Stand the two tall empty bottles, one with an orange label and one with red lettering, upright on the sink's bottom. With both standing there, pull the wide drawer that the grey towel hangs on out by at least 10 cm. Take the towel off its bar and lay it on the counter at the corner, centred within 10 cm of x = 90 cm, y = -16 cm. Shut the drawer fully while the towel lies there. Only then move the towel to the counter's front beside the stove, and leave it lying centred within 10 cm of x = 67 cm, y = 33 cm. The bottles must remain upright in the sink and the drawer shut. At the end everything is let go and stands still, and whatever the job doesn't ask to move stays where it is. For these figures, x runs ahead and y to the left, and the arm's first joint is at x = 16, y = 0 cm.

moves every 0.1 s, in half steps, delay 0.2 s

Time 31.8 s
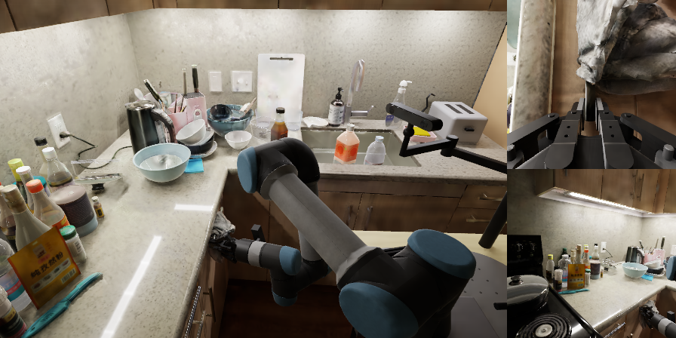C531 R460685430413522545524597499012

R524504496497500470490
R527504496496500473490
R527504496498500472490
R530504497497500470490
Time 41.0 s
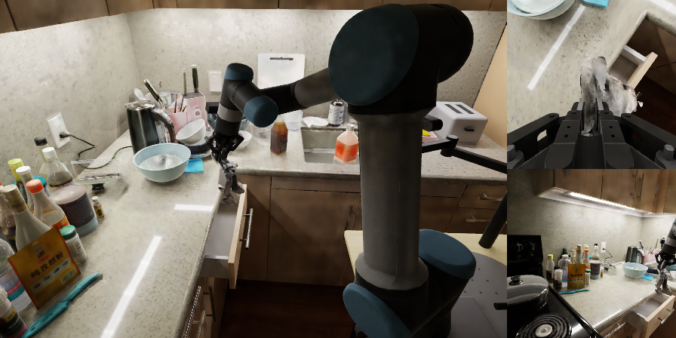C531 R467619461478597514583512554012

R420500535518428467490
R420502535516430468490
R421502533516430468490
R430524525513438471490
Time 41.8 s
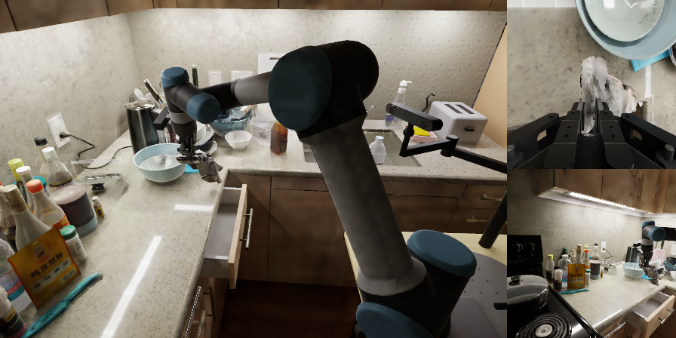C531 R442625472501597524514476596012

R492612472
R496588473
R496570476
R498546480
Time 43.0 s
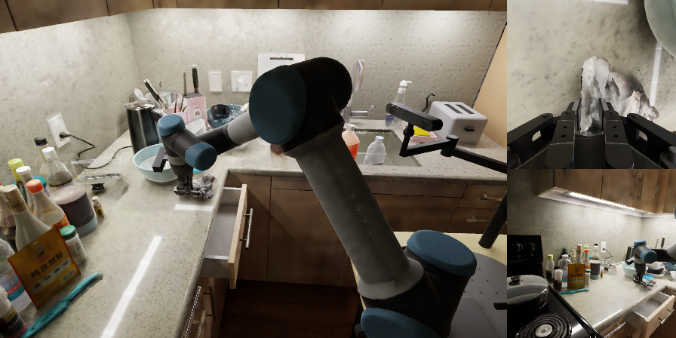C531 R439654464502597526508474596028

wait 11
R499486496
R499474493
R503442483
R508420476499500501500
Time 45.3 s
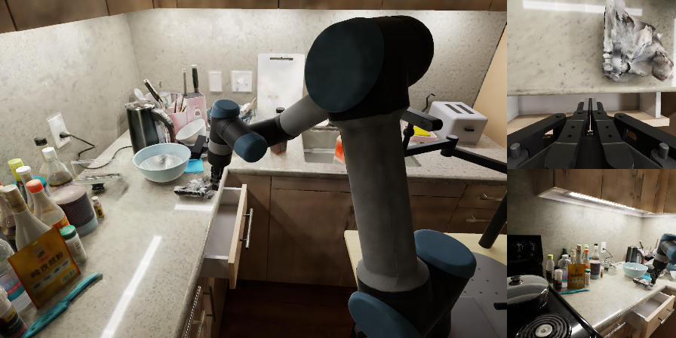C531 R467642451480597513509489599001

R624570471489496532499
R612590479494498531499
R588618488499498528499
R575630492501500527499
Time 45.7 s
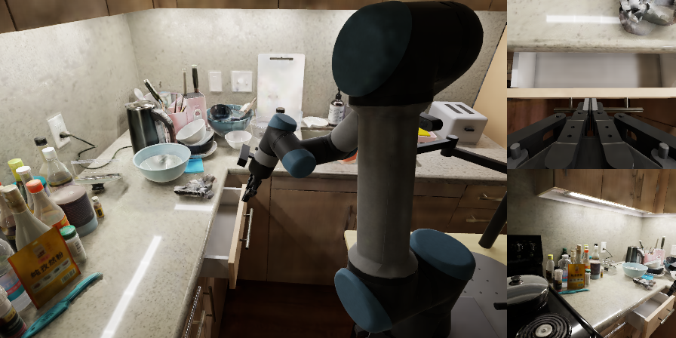C531 R492651445460592504508499600001

R537642495502500523499
R509644497501500518499
R477622499501500513499
R466598502500500511499
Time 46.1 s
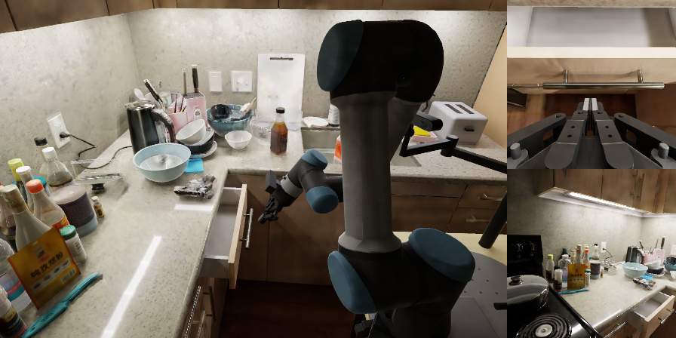C531 R503675443446584504508500600001

R459550503500500508499
R459524503498500507499
R462500503
R465500503501500504499
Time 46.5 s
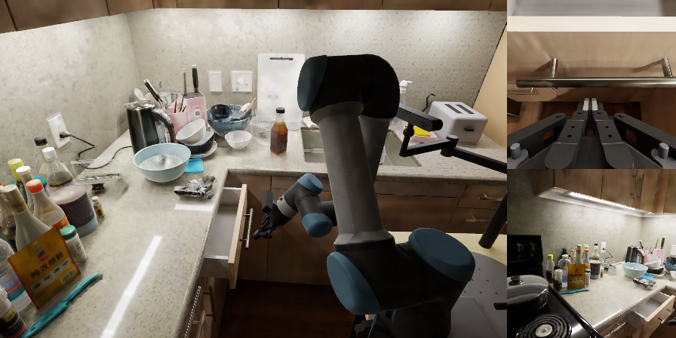C531 R497690444441580504508500600001

R459500503501500504499
R450500503501500507499
R438500504500500508499
R435500504501498510499
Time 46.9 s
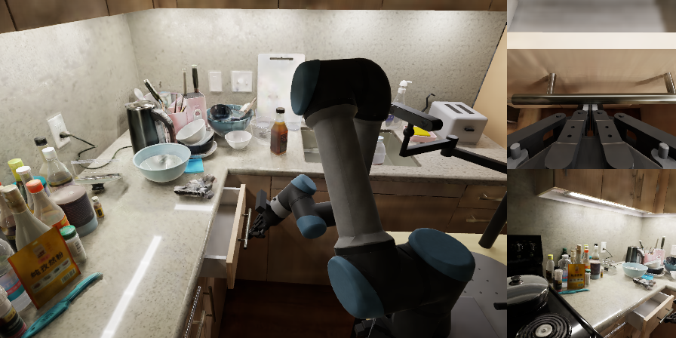C531 R491690444439579505508500600001

R432500504501498510499
R432500504501498510499
R431500505500500508499
R432500504500500508499
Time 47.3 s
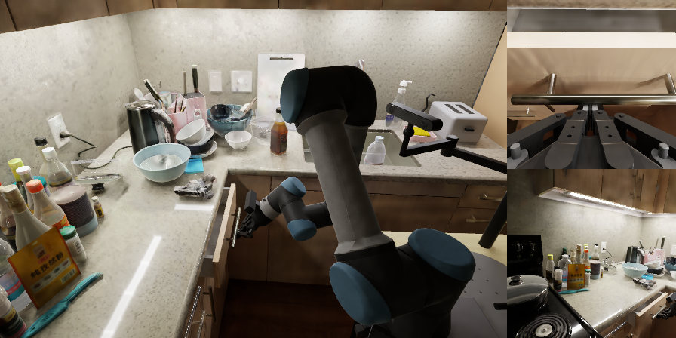C531 R479691445434575505508500600001

R440498504500500508499
R449498502501500507499
R463498502
R473498501
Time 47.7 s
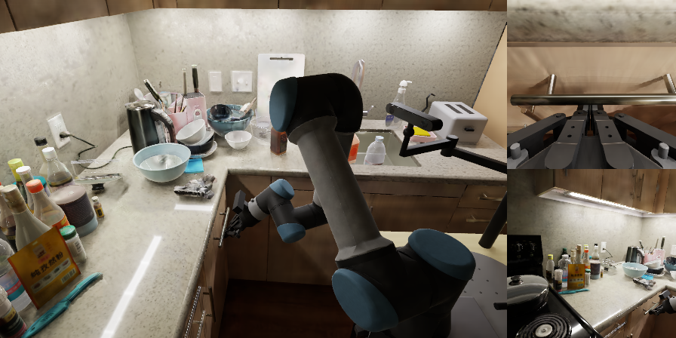C531 R468691446431572505508501600001

R482498501
R484498501
R484498501
R486498500
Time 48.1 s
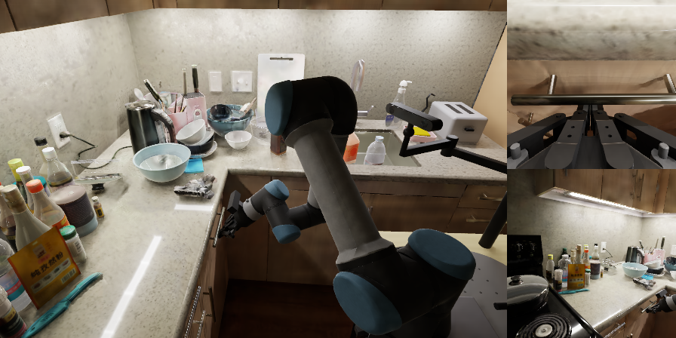C531 R464691446430571506508500600001

R490498501
R494498500
hold
hold
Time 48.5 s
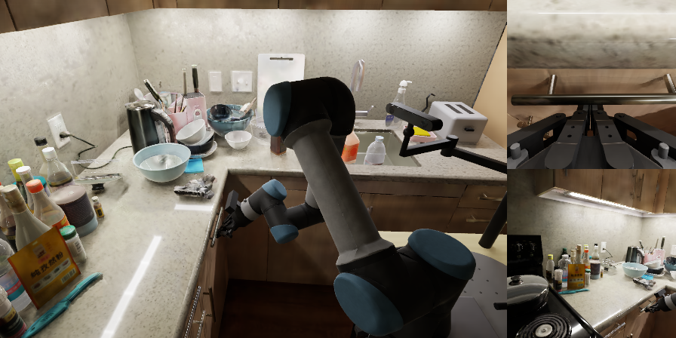C531 R463691446430571506508500600001

hold
R510492499
R523486498
R550462497500500500537
R565444499500500497537
R559404507499500484536
R539378518498500474523
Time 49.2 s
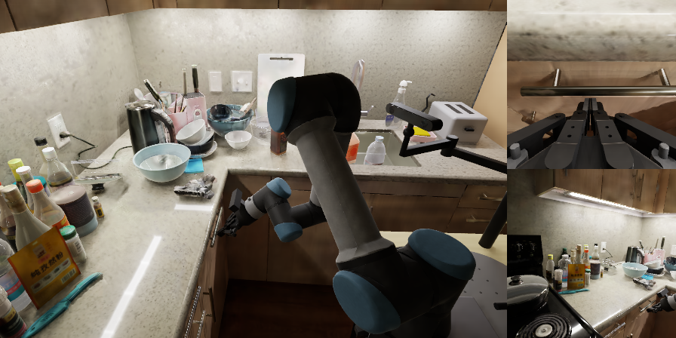C531 R468687446430571505508500600009

R516350526499500465510
R505344528501500460500
R467352529506502451500
R438364531511504445500
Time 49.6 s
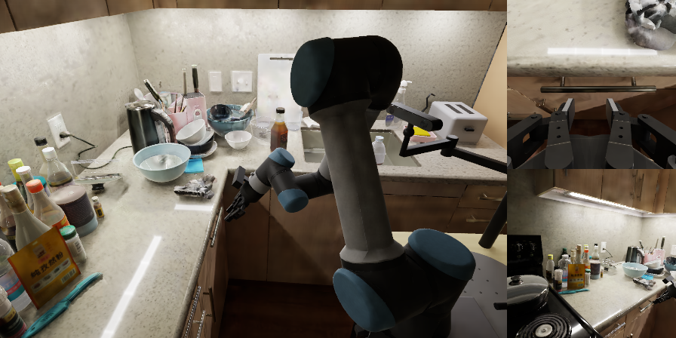C531 R474666448443582504508501600038

R396392530517506442500
R378414528521506444500
R375438522521506450500
R391450518520506454500
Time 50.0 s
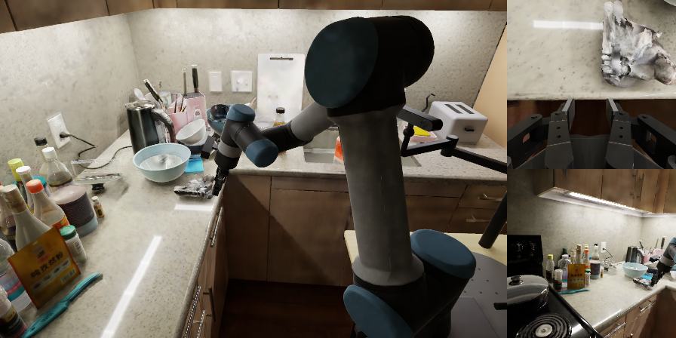C531 R461643454473596511509491599038

R425466514514504468500
R449478510509504478500
R482492504504502490500
R493498501
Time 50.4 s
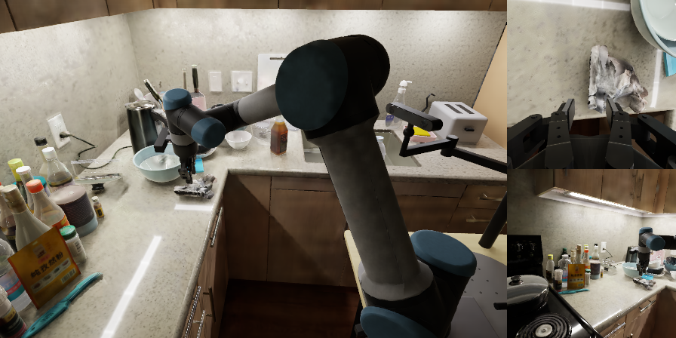C531 R443634457499597523508478597038

R503502500
hold
R503502500
hold
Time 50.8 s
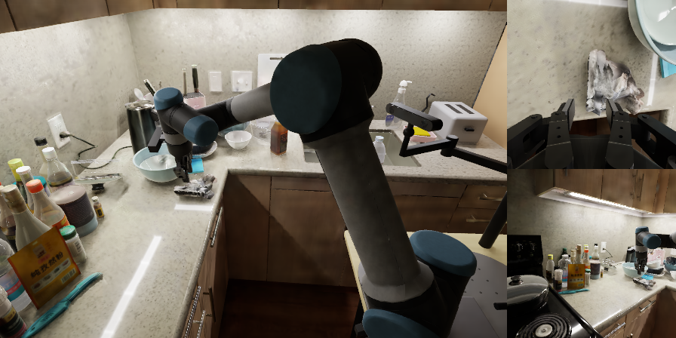C531 R441633457502597524508476597038

hold
R500510500504500499500
R496516498511502497500
R486534497528504498500
R480548494541506497500
R479568501551506496500
R481574507551506493500
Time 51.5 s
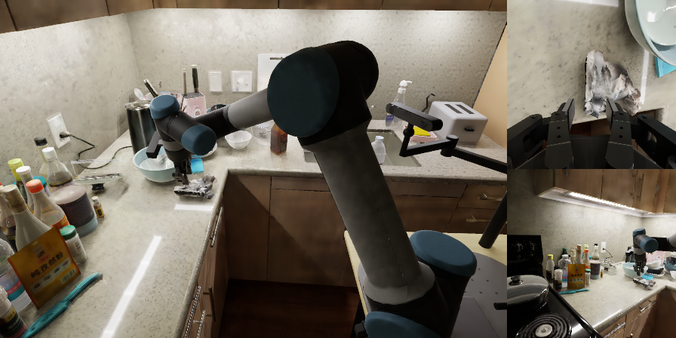C531 R440637457503594534509465593038

R490572521537504495500
R498560530521502496500
R505544531507500499500
R504534524
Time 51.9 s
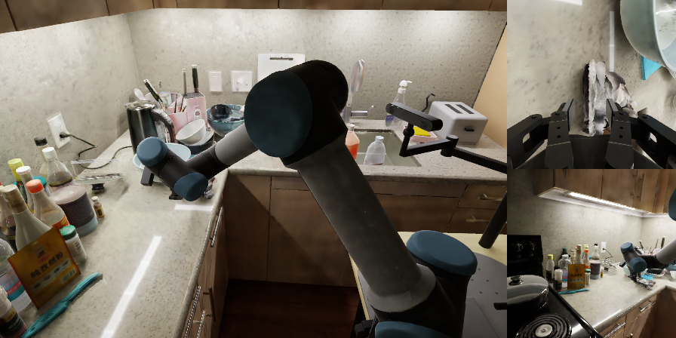C531 R437649459507581559510441580038

R502524520
R502524517
R501514513
R500506506
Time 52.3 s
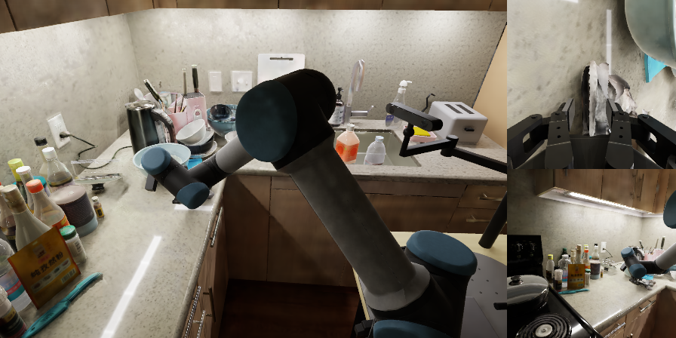C531 R437655463508579561510439579038

R500500503500500500462
R500500503500500500462
R500500503500500500463
R500502500500500500479
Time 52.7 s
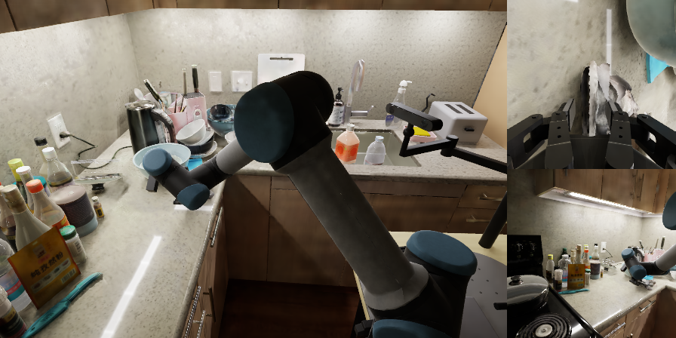C531 R437656464508579561510439579029

R501502499500500500486
R500502500500500500487
R500502500500500500487
hold
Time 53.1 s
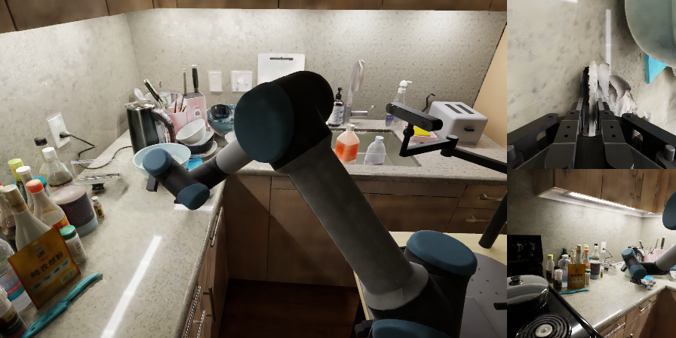C531 R437656465508579561510439578013

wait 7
R500490494
R500478489
R499442476
R497410467
R493376446
R493362432499500501490
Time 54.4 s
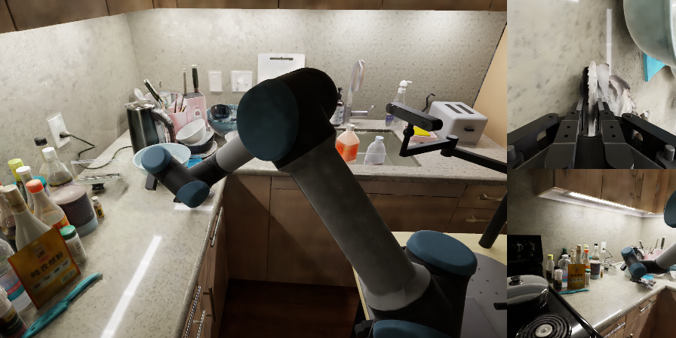C531 R438651462508579560510439579013

R490374399491500503490
R489394381486498502490
R485430357480498505490
R484450350477498505490
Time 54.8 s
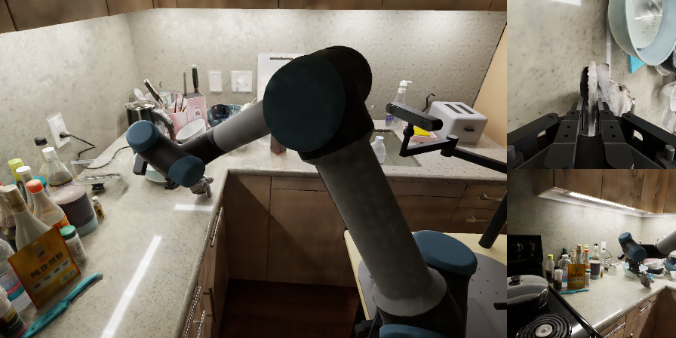C531 R437631448509582557509442581013

R484472341476498506490
R483474343474498505490
R486476343474498505490
R484476341474498505490
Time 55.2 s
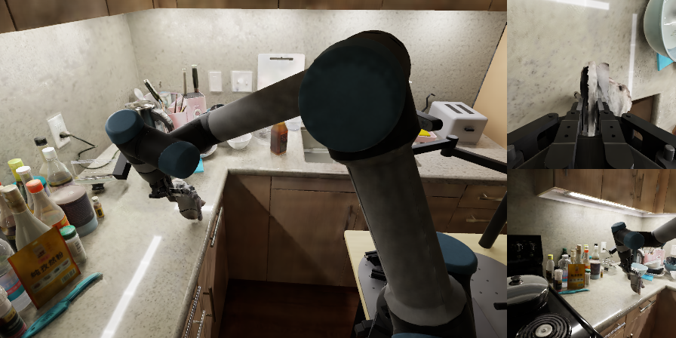C531 R434625421506589544509455589013

R484476341474496505490
R484476341473496506490
R484486344474498505490
R484496344476498506490
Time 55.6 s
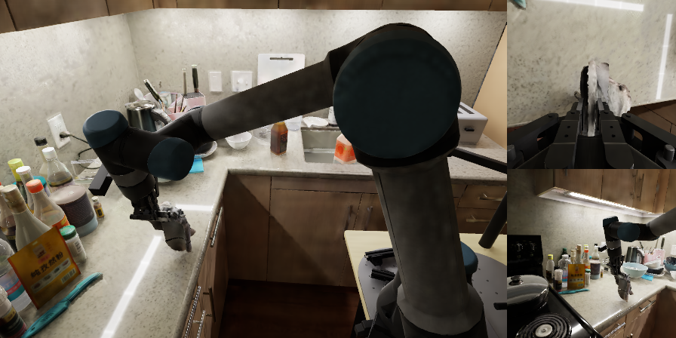C531 R432623393504596529508471595013

R485522362483498505490
R488544377489498505490
R490570399
R491582406
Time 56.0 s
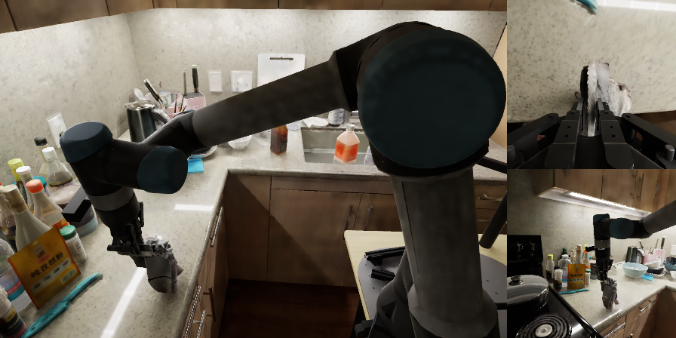C531 R430626366502599515507485599013

R491586421
R492582425
R494568445
R495556460
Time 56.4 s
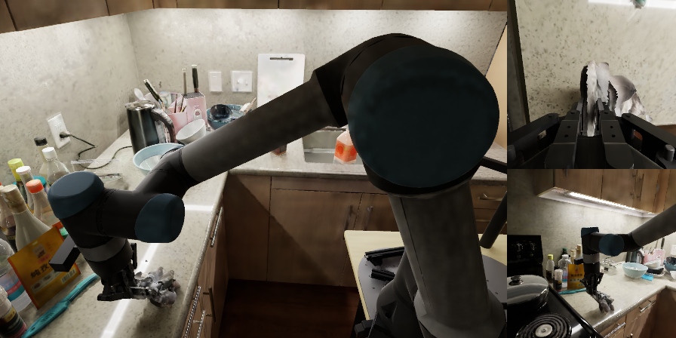C531 R428641350501599514508486599013

R496538476
R496532482
R497516489
R497506494
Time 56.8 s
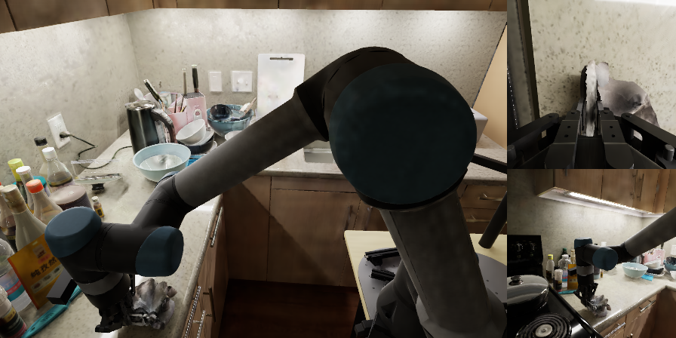C531 R428652343501599514507486599012

R499496499
R499496499
hold
hold
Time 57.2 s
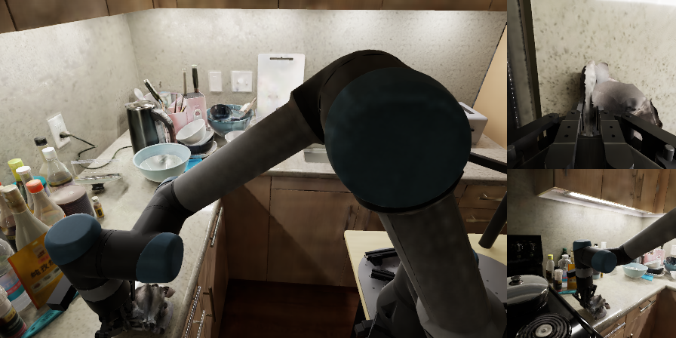C531 R428653342501599514507486599012

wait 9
R500500500500500500528
R500500500500500500528
R500500500500500500528
R500500500500500500518
R500500500500500500505
